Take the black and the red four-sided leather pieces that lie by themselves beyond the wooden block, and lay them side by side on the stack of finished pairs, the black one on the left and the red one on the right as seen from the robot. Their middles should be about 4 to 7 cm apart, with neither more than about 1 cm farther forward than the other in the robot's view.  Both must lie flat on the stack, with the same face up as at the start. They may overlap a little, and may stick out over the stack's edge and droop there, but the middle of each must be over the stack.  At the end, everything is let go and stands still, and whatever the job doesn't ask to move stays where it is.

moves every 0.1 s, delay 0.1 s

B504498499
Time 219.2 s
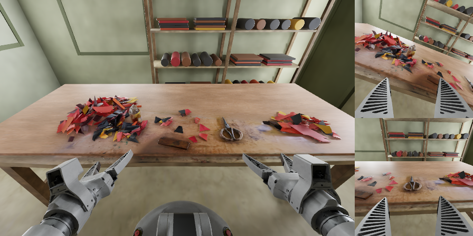C535 R575603337504536593600497496119e550562175 L444605337502536593593466511118e457562173 E500536

B509496500
B513494500
B517492500
B520491500
B522490500
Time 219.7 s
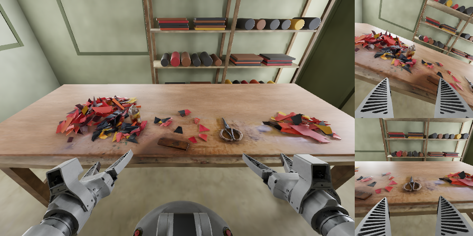C535 R575603337504536593600497496119e550562175 L444605337502536593593466511118e457562174 E500536

B518492500
B519492500
B519492500
B521491500
B523490500
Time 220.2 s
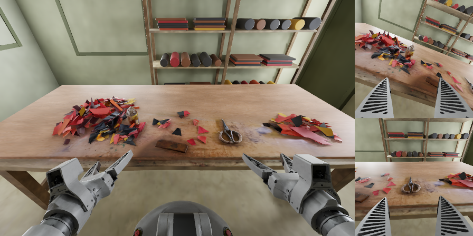C536 R575603337504536593600497497119e550562174 L443605335501536593593466512118e458561172 E500536

B519491500
B519491500
B519491500
B520491500
B522490500
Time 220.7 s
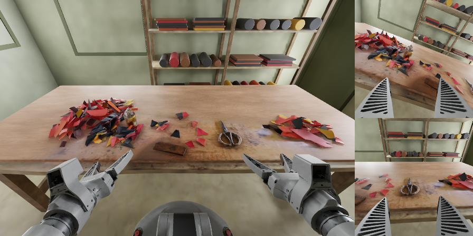C536 R575603337505536593600497496119e549562175 L444605337502536593593466511118e457561174 E500536

B519492500
B519492500
B519492500
B520491500
B522490500
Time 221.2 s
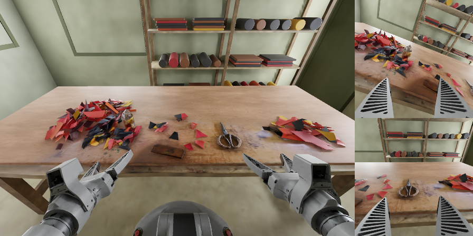C535 R576601335505536593600497496119e550560172 L445603335502536593593466511118e458560171 E500536

B518492500
B519492500
B519492500
B521491500
B518492500
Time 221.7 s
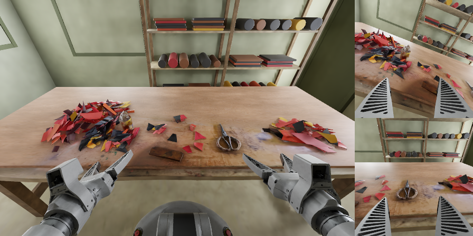C536 R574598335504536593600497497119e550557172 L443600334501536593593466512118e457557170 E500536

B519492500
B519491500
B521491500
B523490500
B519492500
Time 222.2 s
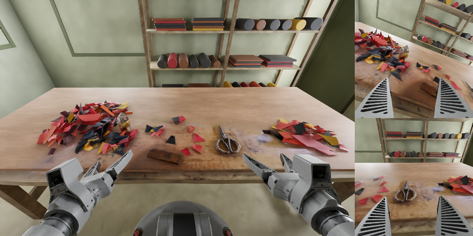C536 R572602333503536593600497497119e548561171 L441604332501536593593466512118e456561168 E500536

B519492500
B519492500
B520491500
B522490500
B519492500
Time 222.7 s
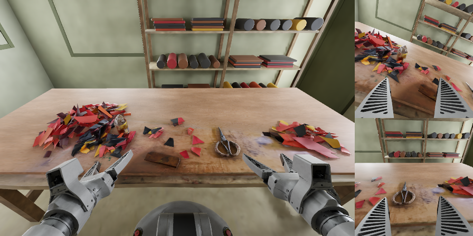C535 R576601336504536593600497497119e551560173 L445603335502536593593466512118e459559172 E500536

B519491500
B519491500
B521491500
B522490500
B519492500
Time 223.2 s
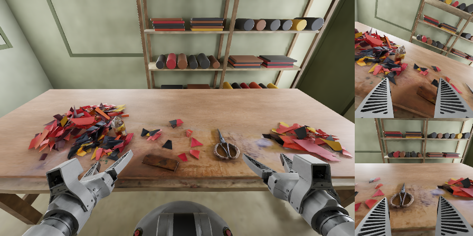C536 R574602335505536593600497496119e547561173 L442604336502536593593466511118e455561172 E500536

B519492500
B519492500
B520491500
B522490500
B518492500
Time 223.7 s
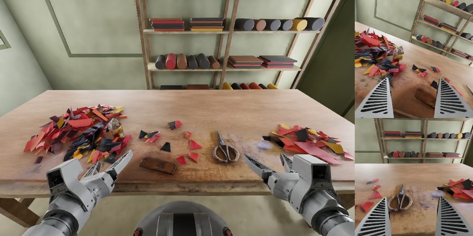C535 R576604338504536593600497496119e551563175 L445606337502536593593466511118e458563174 E500536

B519492500
B519491500
B521491500
B519492500
B519491500
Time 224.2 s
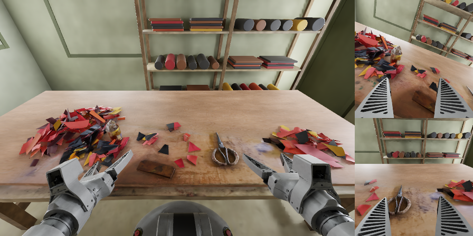C535 R575601336504536593600497497119e550560173 L443603335501536593593466512118e457559171 E500536

B519491500
B521491500
B522490500
B518492500
B519492500
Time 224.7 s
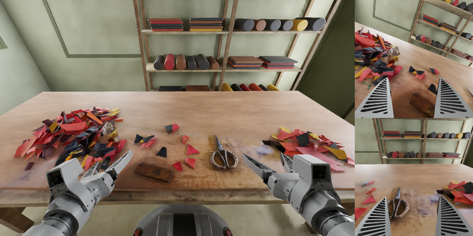C536 R576603337504536593600497497119e551562174 L445605336502536593593466512118e458562172 E500536

B519492500
B521491500
B523490500
B519492500
B519492500
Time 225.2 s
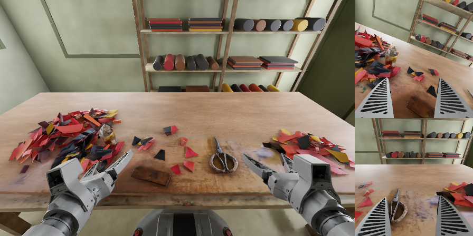C536 R576604336504536593600497496119e551563174 L445606336502536593593466511118e458562172 E500536

B519491500
B520491500
B523490500
B519491500
B519491500
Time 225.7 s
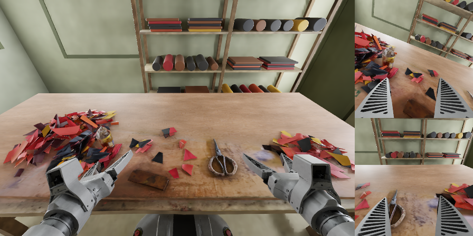C536 R576603336505536593600497496119e550562174 L445605337502536593593466511118e457562173 E500536

B519491500
B520491500
B522491500
B523490500
B519492500
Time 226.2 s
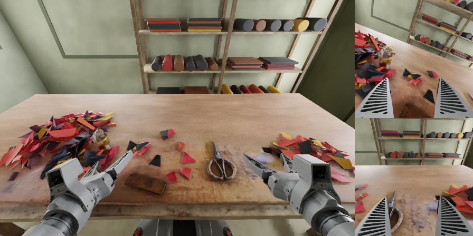C536 R575604336505536593600497496119e548563173 L444606336502536593593466511118e456562173 E500536

B519492500
B519492500
B520491500
B522490500
B523490500
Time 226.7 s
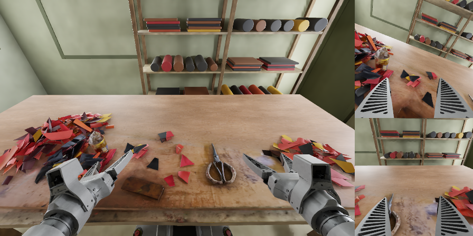C536 R576602336504536593600497496119e550561173 L445604335502536593593466511118e458561172 E500536

B519492500
B519492500
B519492500
B520491500
B522490500
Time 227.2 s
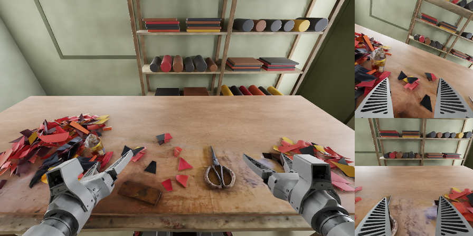C535 R576602336504536593600497496119e550561174 L444604336502536593593466511118e458560173 E500536

B522490500
B518492500
B518492500
B519492500
B521491500
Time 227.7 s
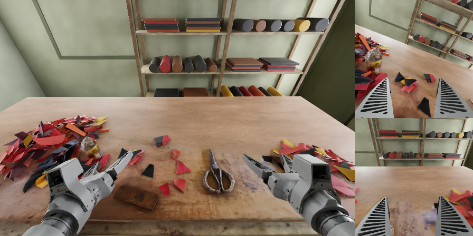C535 R576602337504536593600497496119e551560175 L445604337502536593593466511118e458560174 E500536

B518492500
B514494500
B510496500
B507497500
B506498500
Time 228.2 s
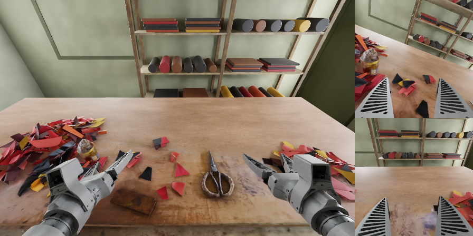C536 R574601337504536593600497496119e549560175 L443603337502536593593466511118e455560174 E500536

B505498500
B505498500
L503500501498506506493 B505498500
L506499502496512511493 B505499500
L511498504495515513489e448517510 B505499500
L512497505495516513493e444518515 B505499500
L512497505495516514488 B505499500
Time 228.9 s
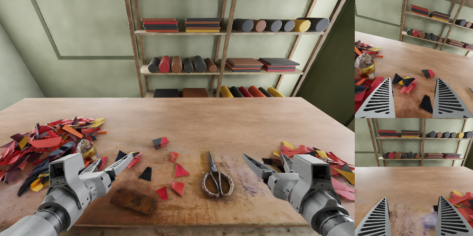C536 R574601337504536593600497496119e549560175 L444604337509543590598480499106e443564176 E500536

L513496505496516514492 B505499500
L512496505496517513489 B505499500
L512497505496517513493 B505499500
L511497505496516513500e447511542 B505499500
L510497504496517513500e445504546 B505499500
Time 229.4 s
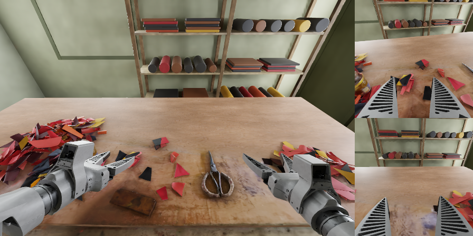C536 R574601337504536593600497496119e549560175 L448604338522554581596502473089e419573191 E500536

L507497505496517514492 B505499500
L508497505496517513492 B505499500
L507497505496516513488 B505499500
L506498504495516513493e440449549 B505499500
L503499505494516514489e444437552 B505499500
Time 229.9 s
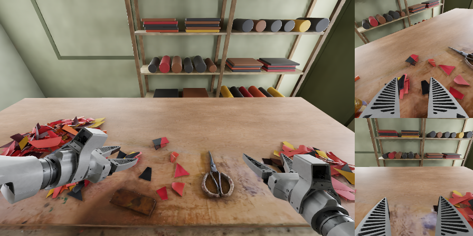C536 R574601337504536593600497496119e549560175 L454603339532565569582517446075e395568213 E500536

L501498506494517515493e454435555 B505499500
L501496508495517515500
L505497504494517513500
L505497504493517512500e488432544
L505497505493516512500e496428542
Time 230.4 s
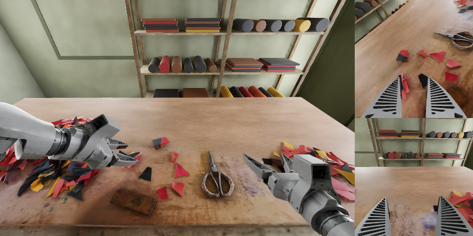C536 R574601337504536593600497496119e548560175 L456603340534579551559525423066e377541237 E500536

L506500502492516512500
L505499502491516512500
L504497505491515513500
L503486514493516514500e505496576
L506479518492519517500e510482591
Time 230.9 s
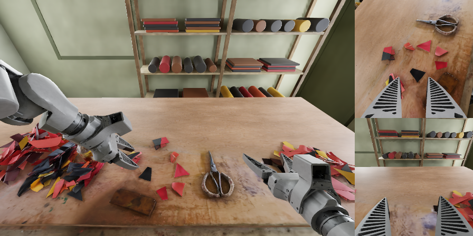C536 R574601337504536593600497496119e549560175 L458608338531590531537518409066e378521255 E500536

L510475518489523520500e520461607
L511472517486526524500e534435620
L510469516484528528500e549418628
L505468515483530534500e566400631
L498467514482532540500e584384629
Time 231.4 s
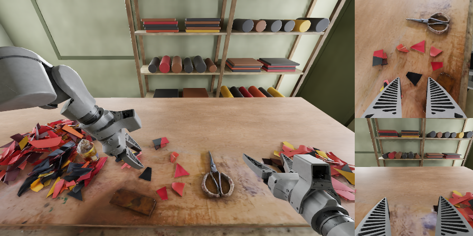C536 R574601337504536593600497496119e549560175 L465610339532593517525509404066e380523273 E500536

L487483514487532540500e580388611
L473500516493531540500e574397589
L462507518498527537500e565406565
L456518521502524531500e552425544
L459523522504520523500e538447527
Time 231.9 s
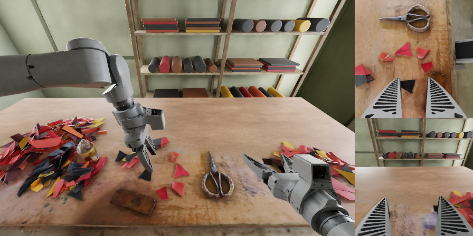C536 R574601337504536593600497496119e549560175 L473613337516599497496497400066e393511300 E500536

L473522520505515513500e523470514
L495505517505508503500
L502507508502505500500
L501513503501504500500
L501514501500504500500
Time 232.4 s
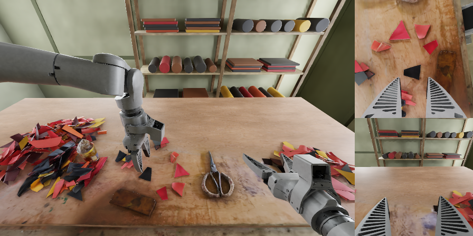C536 R574601337504536593600497496119e549560175 L465622343500600499477499403066e402500307 E500536

L500512500500503500500e504499503
L500510501500503500500
L501505503
L501505503501502500500
L500506503
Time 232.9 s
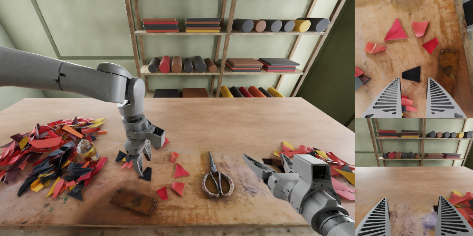C536 R574601337504536593600497496119e549560175 L465627342500600499473499404066e403501308 E500536

L500506502501502500500
L500506501
L500504501
L500502500
hold
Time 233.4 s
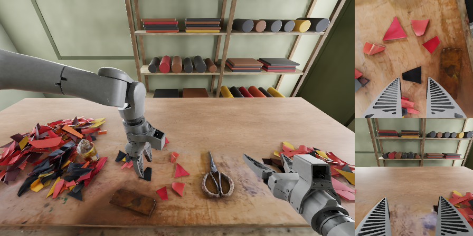C536 R574601337504536593600497496119e549560175 L465629343500600499471499404066e403502308 E500536

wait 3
L499508504
L498514507
L499511505
L500510502
L500511501
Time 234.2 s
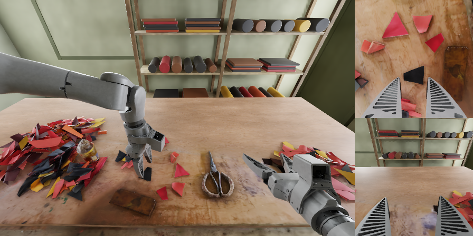C536 R574601337504536593600497496119e549560175 L464633344500600500471500404066e404504309 E500536

L500512500
L500508500499501500500
L500507500
L500506500
L500507499
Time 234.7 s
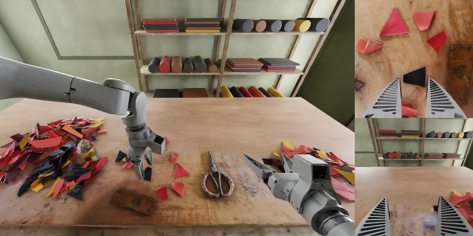C536 R574601337504536593600497496119e549560175 L464637345500600499470499405066e405506311 E500536

L500506501
L500505501
L501504501
L501504500
L500502500
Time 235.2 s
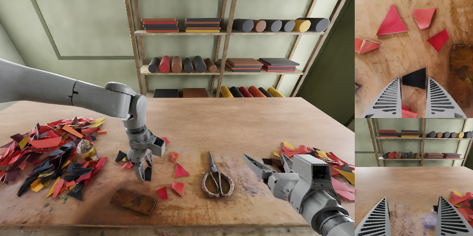C536 R574601337504536593600497496119e549560175 L464640345500600499470499405066e405507311 E500536

hold
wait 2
L500501501501500500495
L500501501501500500495
L500501500500500500495
L500501500500500500495
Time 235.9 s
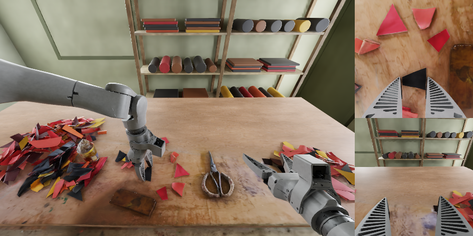C536 R574601337504536593600497496119e549560175 L464640345500600500470500405062e405508311 E500536

L500501500500500500495
L499498500500500500495
L499498500500500500495
L499498500500500500495
L500499500500500500495
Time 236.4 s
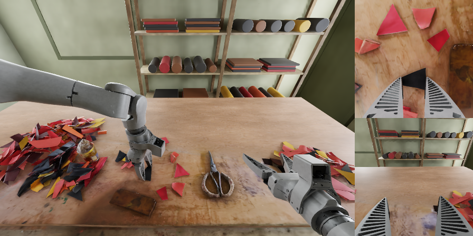C536 R574601337504536593600497496119e549560175 L464640345500600500470500405056e405508311 E500536

L500499500500500500508
hold
hold
hold
L500489500
L500478500
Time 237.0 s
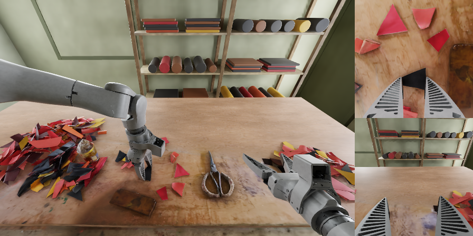C536 R574601337504536593600497496119e549560175 L464639345500600500470500405056e405507311 E500536

L502471519500506500500
L503469537500511500500
L504479544501512500500
L504489541501511500500
L505495538500510500500
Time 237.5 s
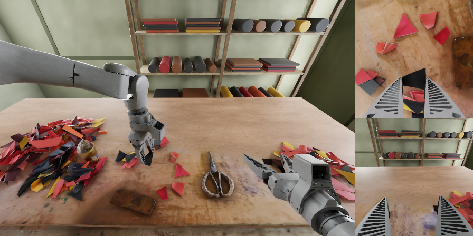C536 R574601337504536593600497496119e549560175 L465628357500600499457500410056e408500311 E500536

L504497523500506500500
L504501522500506500500e519495510
L504502530500509500500e525496513
L507499540501510500500
L505500524500506500500
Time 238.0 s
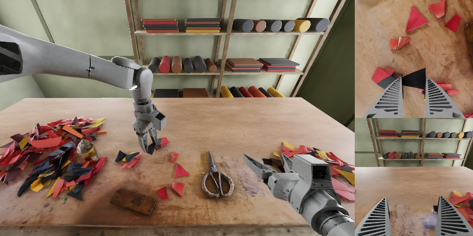C536 R574601337504536593600497496119e549560175 L466627372500600500445500416056e417499316 E500536

L504505521499506500500
L504508529500509500500
L505509531500509500500e533510514
L505508519499506500500e529505510
L506508517500506500500
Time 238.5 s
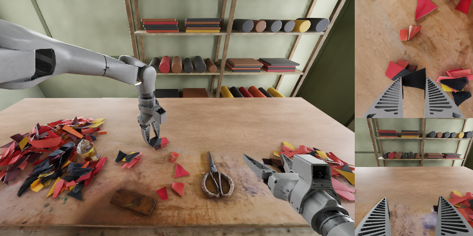C536 R574601337504536593600497496119e549560175 L467630386499600499435499424056e428503322 E500536

L506511515501506500500
L504514510500505500500
L505511508500504499500
L504509507500503499500
L503508506e518504503
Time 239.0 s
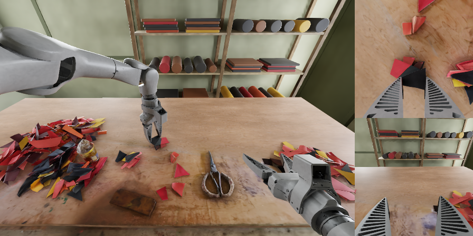C536 R574601337504536593600497496119e549560175 L468634392499600500429499429056e436508325 E500536

L503507505500502500500e518503503
L506501508501503500500
L506502506
L503505504500502499500
L503505504
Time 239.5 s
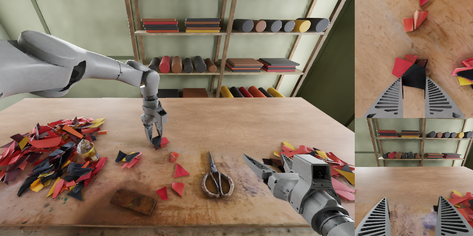C536 R574601337504536593600497496119e549560175 L468636394499600500427499431056e441510326 E500536

L502504502e510503501
L502502500e508500501
L504498502
L504499502
L503500501
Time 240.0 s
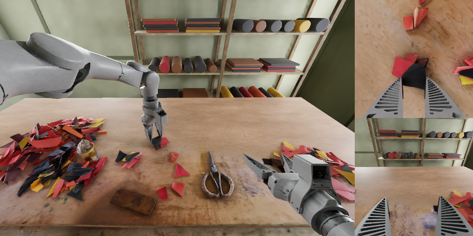C536 R574601337504536593600497496119e549560175 L468638395499600500427499432056e444511326 E500536

L503500500
L502500500
hold
hold
hold
L500500500500501500514
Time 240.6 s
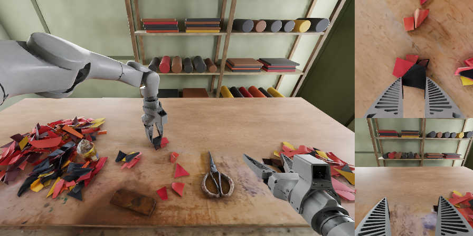C536 R574601337504536593600497496119e549560175 L469638395500600500427500432056e444511326 E500536

L500500500500501500511
L500500500500500501506
hold
hold
hold
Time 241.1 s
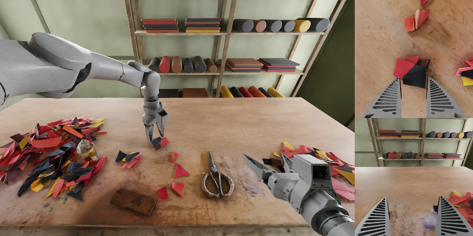C536 R574601337504536593600497496119e549560175 L469638395500600500426500433066e444511326 E500536

L498493500
L499485500
L502482488500501500492
L506482474500501499492
L507482472500501499495
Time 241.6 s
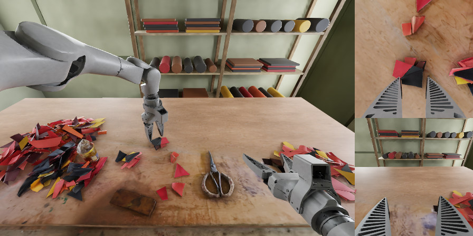C536 R574601337504536593600497496119e549560175 L470633391499600499425499434060e441506325 E500536

L507485472501501499491
L508490469501501499491
L507491467501501500500e489474489
L508493467500501500491e492476489
L510492467501502500491
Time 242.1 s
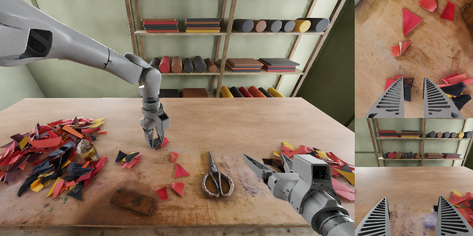C536 R574601337504536593600497496119e549560175 L473629374499600499424499435046e432492320 E500536

L509494467501502499495
L508496466
L508497466500501500500
L508497466
L509497465500502500500e490493493
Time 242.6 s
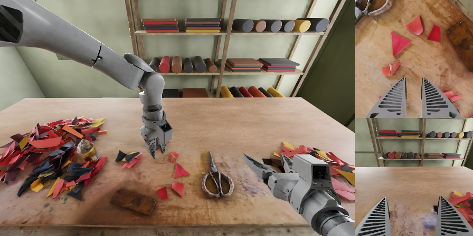C536 R574601337504536593600497496119e549560175 L477627357499600499422499438039e428485315 E500536

L508498465e489495494
L508499465500502499500
L508500466
L509500465501501500500
L508500468501501500500
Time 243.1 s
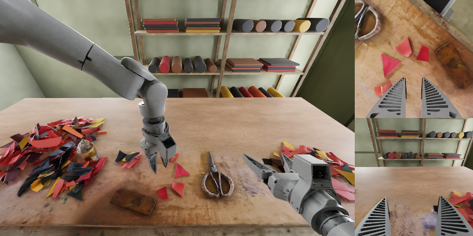C536 R574601337504536593600497496119e549560175 L480627339499600499420499440039e425481312 E500536

L506500479
L504501484500501500500
L505502484
L505503484500501500500e499504502
L504503487e498504502
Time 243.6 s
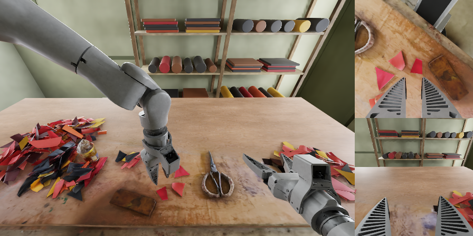C536 R574601337504536593600497496119e549560175 L483627328499600500419499441039e426480312 E500536

L502503488
L502502491500501499500
L503501493
L502501494
L502501495
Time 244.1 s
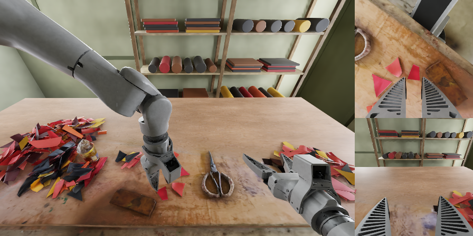C536 R574601337504536593600497496119e549560175 L484628324500600500418499442039e426481312 E500536

L503501494
L503501494
L502501496
L502501499
hold
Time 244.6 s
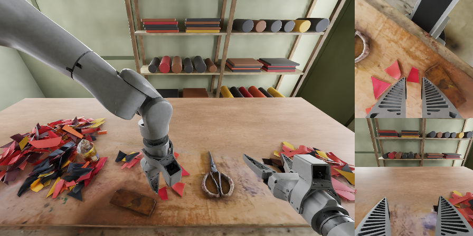C536 R574601337504536593600497496119e549560175 L484628322500600500418500442039e426481313 E500536

hold
hold
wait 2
L501508499
L502516498
L501513497
